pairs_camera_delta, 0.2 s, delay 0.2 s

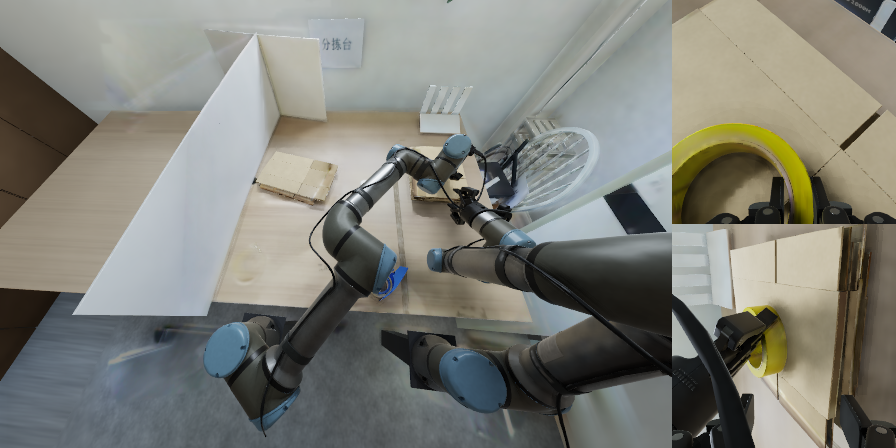R 472 -106 755, -2 -55 84, -2 84 54, 60. L 506 -229 875, 42 5 91, 68 65 -35, 20. Camera 785, -3 -44 -90

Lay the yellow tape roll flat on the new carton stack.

R: position x=-25 y=+14 z=-30 rotation rx=-4.8 ry=+0.3 rz=+13.6 grip=+21 | L: position x=-8 y=-6 z=-25 grip=+30
